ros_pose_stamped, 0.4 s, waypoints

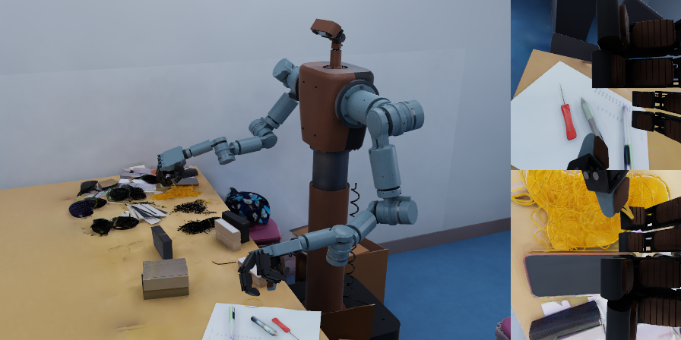R 551 -400 44, -28 -12 -95, -80 57 16, 7, tips -71 -83 98, -68 -98 103, -46 -107 100, -14 -81 60, 5 -92 53. L 501 597 106, 2 44 -90, 88 41 22, 47, tips -74 75 107, -79 132 114, -56 144 113, -12 83 61, 8 91 52. Camera 937 1743 893, -32 -88 -34, -94 34 0
right_pose: {position: {x: 0.5507, y: -0.3997, z: 0.0436}, orientation: {x: 0.462, y: -0.873, z: -0.010, w: 0.153}}
right_gripper: {position: 0.0069}
right_thumb: {thumb_x: -0.0711, thumb_y: -0.0826, thumb_z: 0.0979}
right_index: {index_x: -0.0685, index_y: -0.0979, index_z: 0.1028}
right_middle: {middle_x: -0.0456, middle_y: -0.1066, middle_z: 0.1003}
right_ring: {ring_x: -0.0141, ring_y: -0.0810, ring_z: 0.0605}
right_little: {little_x: 0.0055, little_y: -0.0919, little_z: 0.0531}
left_pose: {position: {x: 0.5007, y: 0.5966, z: 0.1055}, orientation: {x: -0.505, y: -0.833, z: -0.197, w: 0.110}}
left_gripper: {position: 0.0471}
left_thumb: {thumb_x: -0.0739, thumb_y: 0.0754, thumb_z: 0.1070}
left_index: {index_x: -0.0792, index_y: 0.1323, index_z: 0.1139}
left_middle: {middle_x: -0.0563, middle_y: 0.1442, middle_z: 0.1126}
left_ring: {ring_x: -0.0121, ring_y: 0.0826, ring_z: 0.0614}
left_little: {little_x: 0.0083, little_y: 0.0913, little_z: 0.0517}

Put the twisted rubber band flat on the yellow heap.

right_pose: {position: {x: 0.5508, y: -0.4000, z: 0.0416}, orientation: {x: 0.460, y: -0.875, z: -0.014, w: 0.152}}
right_gripper: {position: 0.0067}
right_thumb: {thumb_x: -0.0712, thumb_y: -0.0819, thumb_z: 0.0986}
right_index: {index_x: -0.0684, index_y: -0.0977, index_z: 0.1026}
right_middle: {middle_x: -0.0454, middle_y: -0.1061, middle_z: 0.1000}
right_ring: {ring_x: -0.0141, ring_y: -0.0809, ring_z: 0.0601}
right_little: {little_x: 0.0055, little_y: -0.0921, little_z: 0.0536}
left_pose: {position: {x: 0.5008, y: 0.5967, z: 0.1058}, orientation: {x: -0.505, y: -0.833, z: -0.197, w: 0.110}}
left_gripper: {position: 0.0478}
left_thumb: {thumb_x: -0.0732, thumb_y: 0.0760, thumb_z: 0.1063}
left_index: {index_x: -0.0789, index_y: 0.1314, index_z: 0.1137}
left_middle: {middle_x: -0.0562, middle_y: 0.1441, middle_z: 0.1126}
left_ring: {ring_x: -0.0121, ring_y: 0.0824, ring_z: 0.0611}
left_little: {little_x: 0.0083, little_y: 0.0913, little_z: 0.0518}
